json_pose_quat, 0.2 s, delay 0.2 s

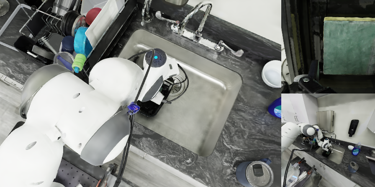R 616 -103 -82, 12 0 -99, 4 100 0, 83. Camera 255 -222 943, 26 15 -95, 48 -88 0
{"arm": {"position": [0.616, -0.103, -0.082], "rotation": [0.060, 0.020, 0.998, -0.001], "gripper": 0.083}}

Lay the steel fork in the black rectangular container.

{"arm": {"position": [0.592, -0.095, 0.051], "rotation": [0.056, 0.031, 0.998, -0.007]}}
